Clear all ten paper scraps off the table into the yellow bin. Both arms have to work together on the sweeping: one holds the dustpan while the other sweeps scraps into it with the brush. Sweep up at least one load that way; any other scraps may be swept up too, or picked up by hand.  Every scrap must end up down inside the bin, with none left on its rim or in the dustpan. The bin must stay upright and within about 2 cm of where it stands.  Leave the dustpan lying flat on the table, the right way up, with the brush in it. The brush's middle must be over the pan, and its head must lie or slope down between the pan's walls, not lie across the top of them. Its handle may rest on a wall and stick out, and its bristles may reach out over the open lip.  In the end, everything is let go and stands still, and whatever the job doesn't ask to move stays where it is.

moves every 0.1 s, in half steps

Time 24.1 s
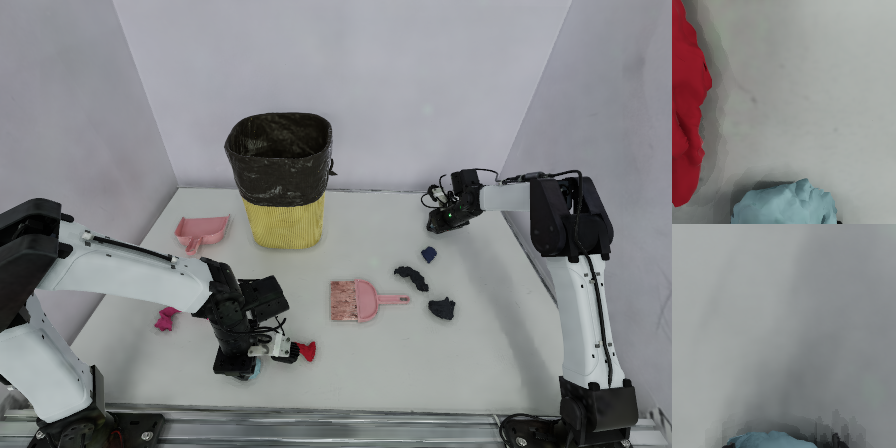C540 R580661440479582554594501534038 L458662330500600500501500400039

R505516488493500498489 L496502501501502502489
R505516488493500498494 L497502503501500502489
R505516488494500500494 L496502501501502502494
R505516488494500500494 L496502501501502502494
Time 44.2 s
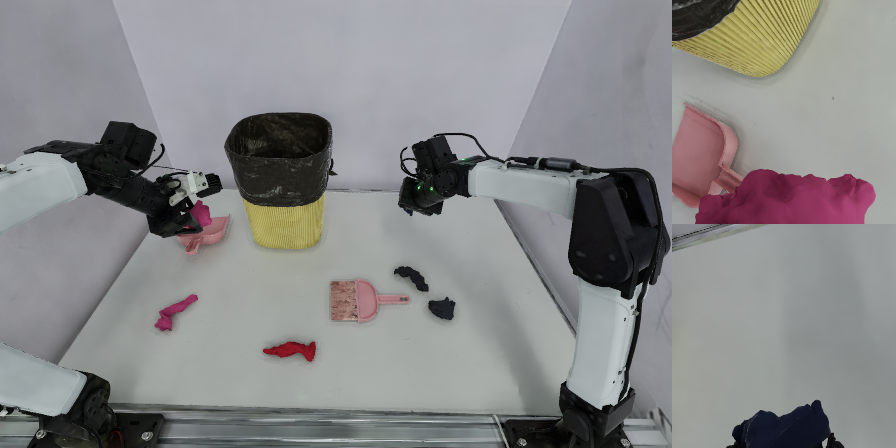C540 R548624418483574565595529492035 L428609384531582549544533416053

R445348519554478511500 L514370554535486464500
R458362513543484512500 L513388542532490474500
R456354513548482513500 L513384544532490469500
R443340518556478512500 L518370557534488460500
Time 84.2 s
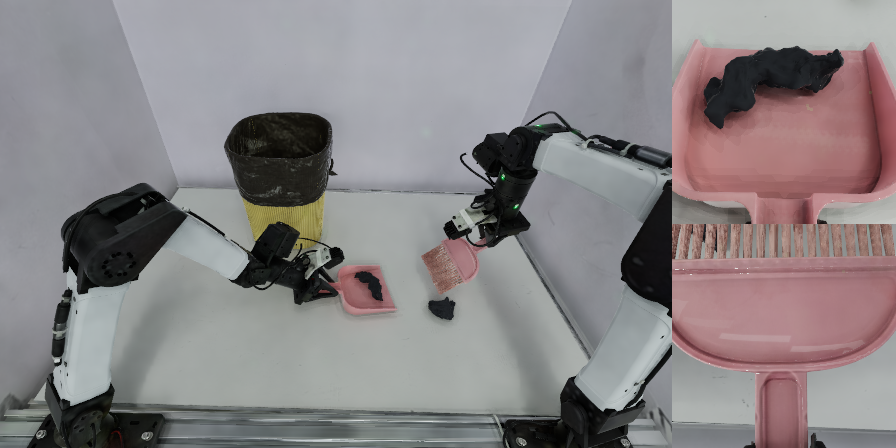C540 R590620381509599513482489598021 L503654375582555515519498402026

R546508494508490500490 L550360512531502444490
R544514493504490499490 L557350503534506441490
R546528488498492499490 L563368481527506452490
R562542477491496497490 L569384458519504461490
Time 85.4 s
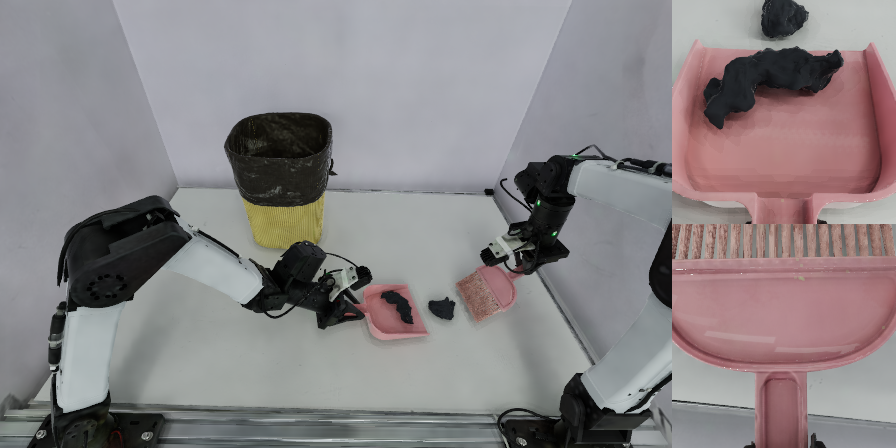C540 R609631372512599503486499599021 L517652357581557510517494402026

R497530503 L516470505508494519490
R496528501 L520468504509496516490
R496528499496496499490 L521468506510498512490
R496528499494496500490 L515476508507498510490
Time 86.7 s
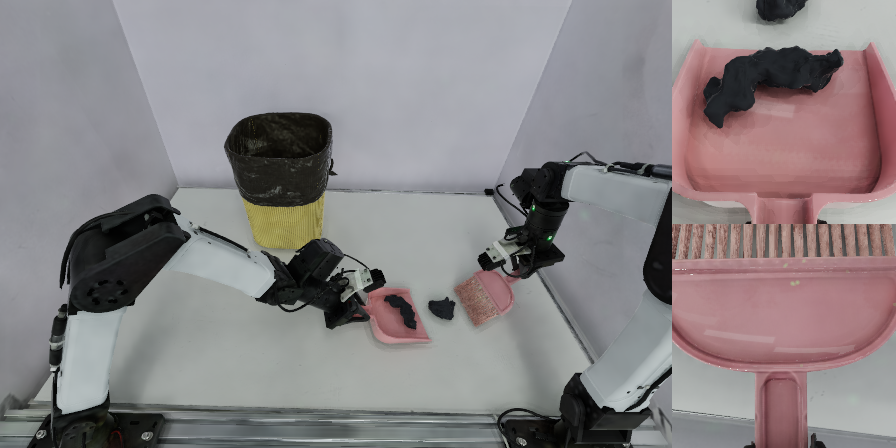C540 R609635373512599501484501599021 L520652357574566512517498402026

L502500501502498506490
L501500502502498506490
hold
hold
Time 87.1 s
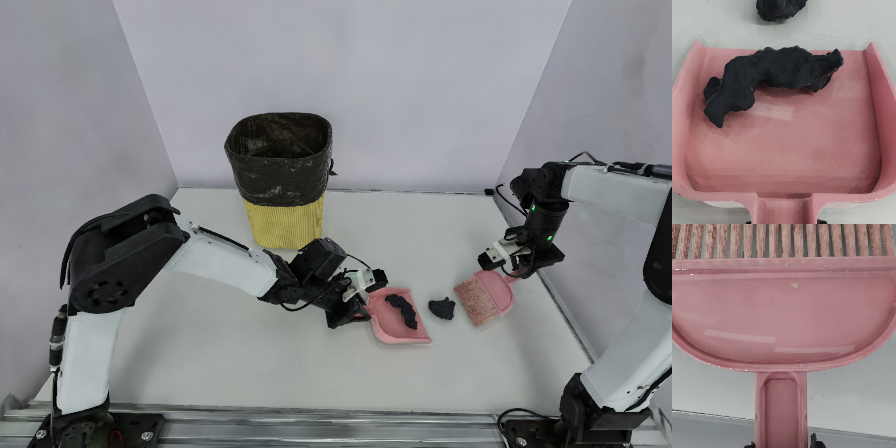C540 R609635373512599501484501599021 L521651357573567513518499402026

L499504502
L497504503
L497504503
R472498492500508500490 L497506503
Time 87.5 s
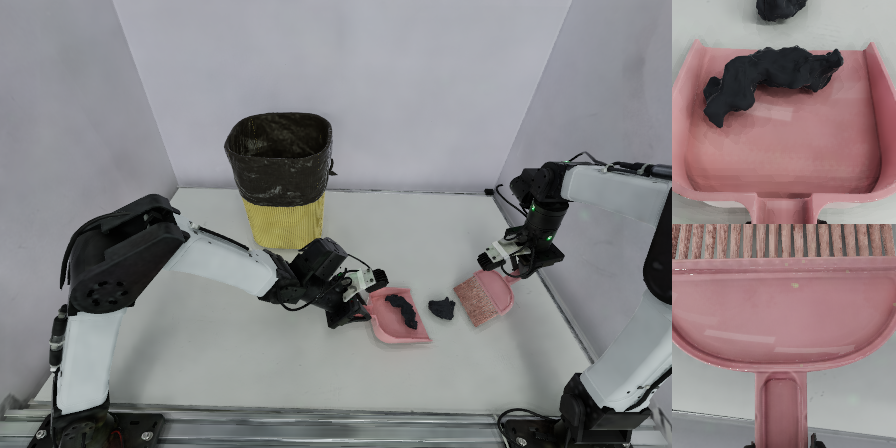C540 R608635373512599501484501599021 L521651357573568513518499402026

R443498484500514500490 L496506501
R418498477500518500490 L498508501
R412496471500524500490 L498510501
R415494469500520500490 L498510501
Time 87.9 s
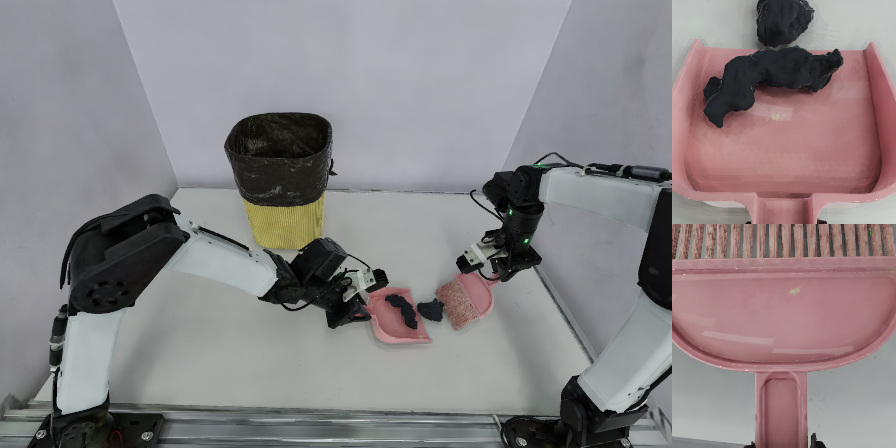C540 R595636370512599500485501599021 L521651357573568513518499402026

R424492469498516499490 L498510501
R432492471498510499490 L498510501
R451492477498510499490 L498508501
R460490487500508500490 L498508499
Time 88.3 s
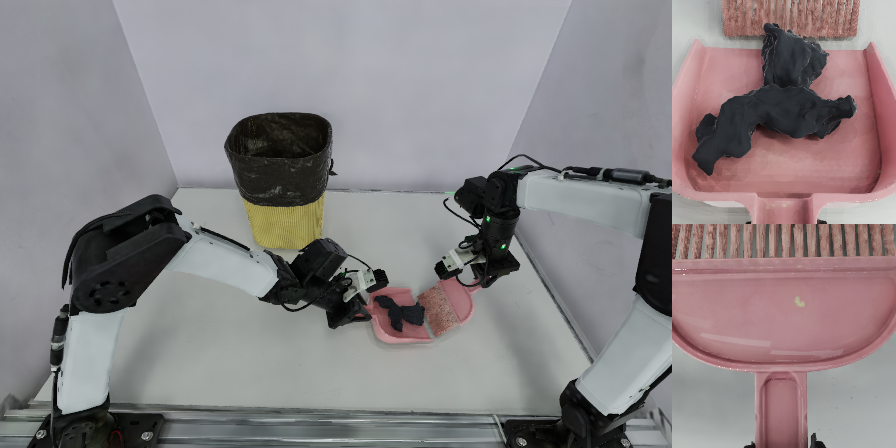C540 R584636366512599499486503599021 L521651357573567513518500402026

R467488495500508500490 L496506499
R466486500502506499490 L496506499
R476486503502506499490 L496506499
R478484509502504501490 L496506499
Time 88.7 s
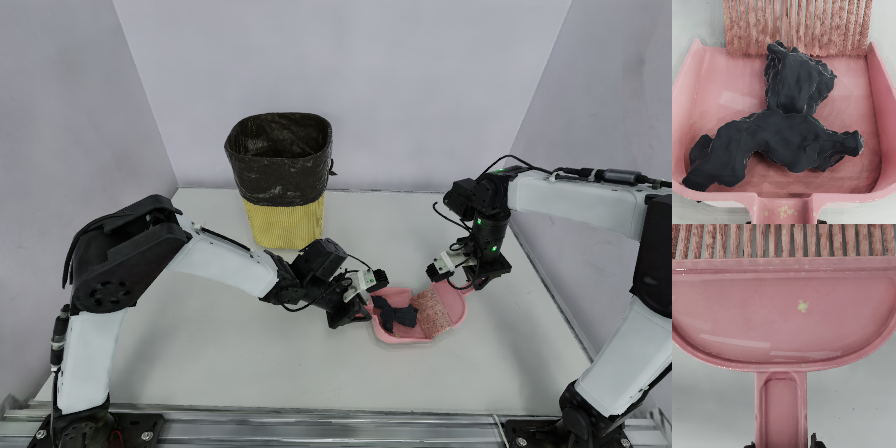C540 R580636364513599499486503599021 L521652357573567513518500402026

R481486512 L496506499
R479486513502502501490 L496506499
R476486511505500503490 L496506499
R476486511505498503490 L495506497
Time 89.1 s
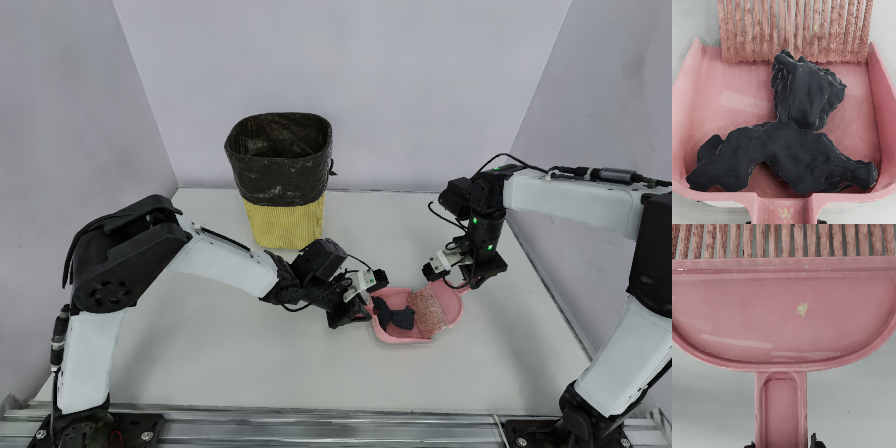C540 R578635365513599499485503599021 L521652357573567513518500402026

R474486512 L497506497
R479486513 L497506497
R485488513 L495506497
R491490511 L496506499
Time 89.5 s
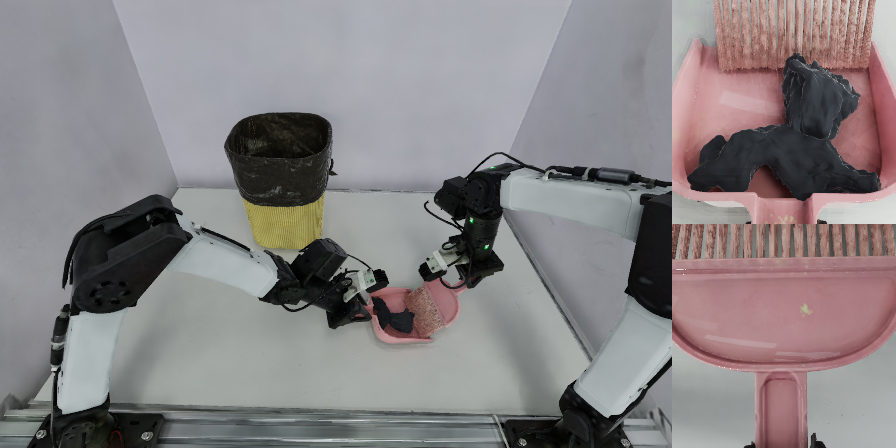C540 R576634365513599500483502599021 L521652357573567513518500402026

R493492511 L497504497
R493492511 L497506497
R493492511 L497504497
R493492511 L496504499
R494494508 L496504499
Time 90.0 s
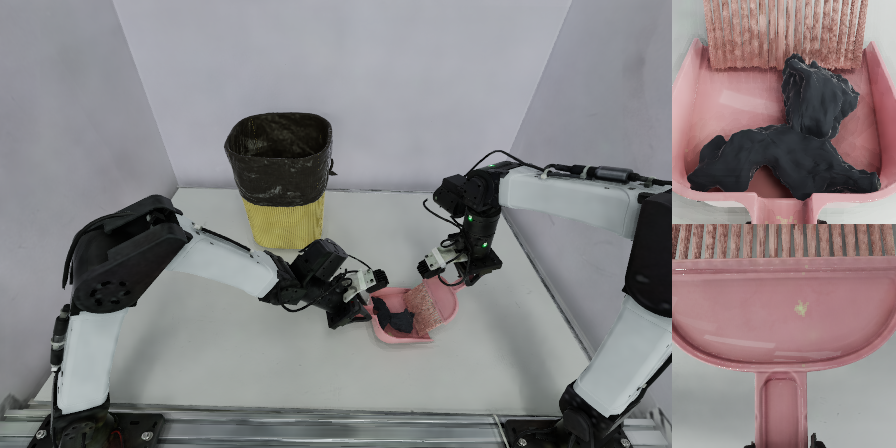C540 R575634366513599501484501599021 L521652357573567513518500402026

R497496503 L497504497
L497504497
L498504499
hold
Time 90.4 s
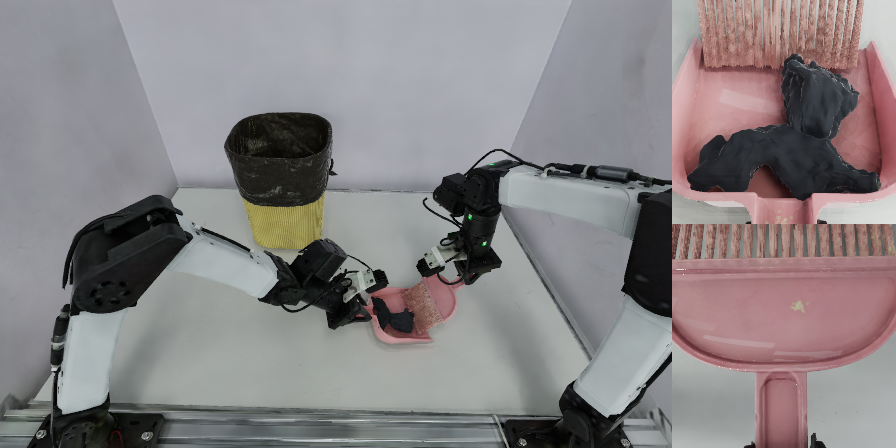C540 R575633366512599501485501599021 L521652357573567513518500402026

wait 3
R522482504498492501490
R547464509496488501490
R558456512496484501490
R572446511494480502490
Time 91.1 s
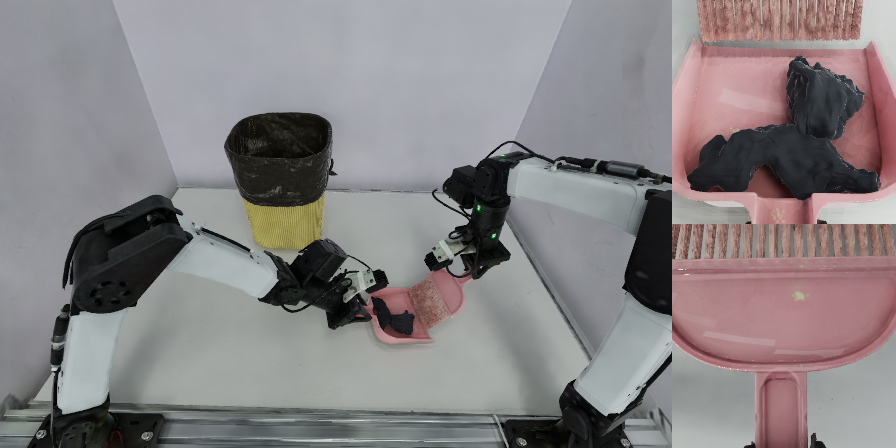C540 R580630368512599500483502598021 L521652357573567513518500402026

R575442506492474500490
R563446502492474502490
R569450500496484501490 L496484501499500498490
R577460497499496498490 L493468504501500496490
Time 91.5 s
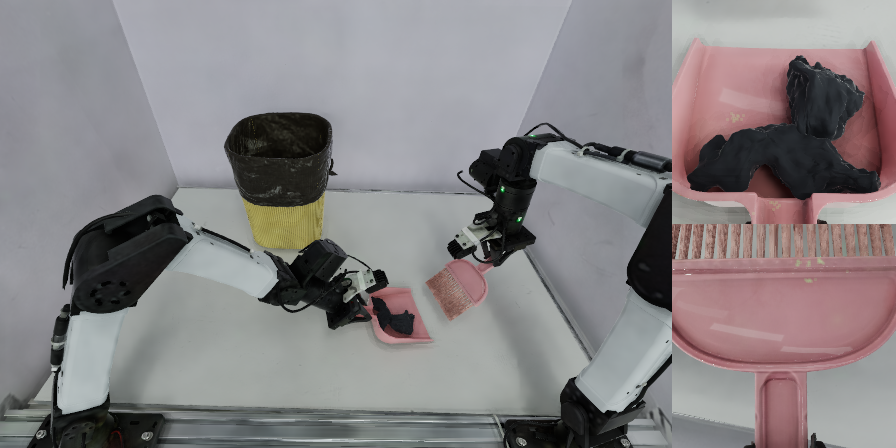C540 R590623371511599498476505597021 L521652357573567513518500402026

R585460499503504497490 L491454505500500492490
R571466499508508498490 L486426510502500487490
R551470497510508497490 L482398518504500480490
R534478496510506497490 L487370525506500473490
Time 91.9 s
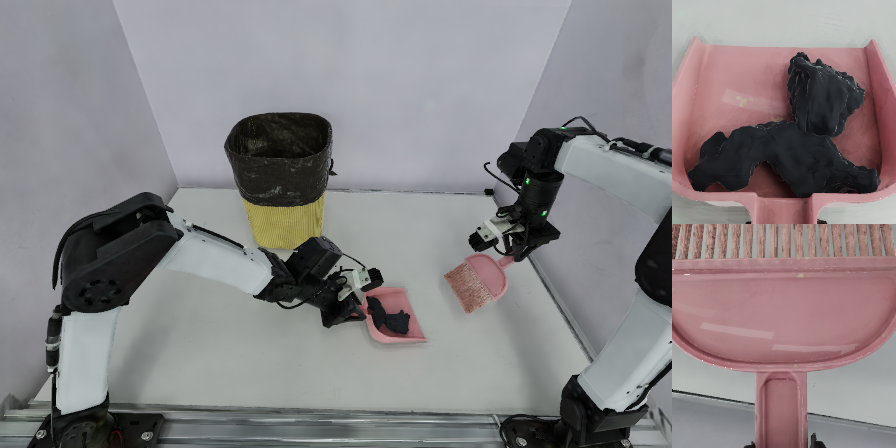C540 R599620372510599498483504598021 L517651357571569512519498402026

R524482495508504498490 L499370525508500470490
R520486496505502496490 L513348529513502460490
R517488495505502496490 L528354525517504459490
R513490496505500496490 L536358520518506457490
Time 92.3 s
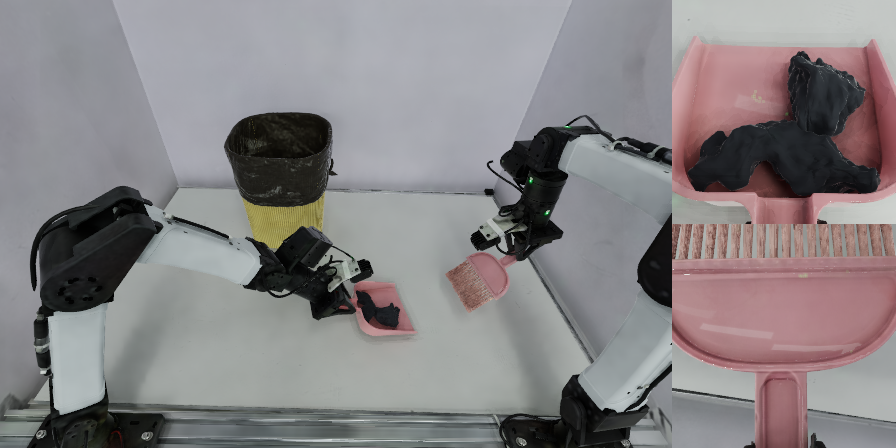C540 R600620372510599499484503599021 L512647359570571512521496402026

R513488496505500496490 L535338527521506454490
R513488496505500496490 L535348525519506454490
R511490496 L535352525520506456490
R509494495 L539360524521506458490
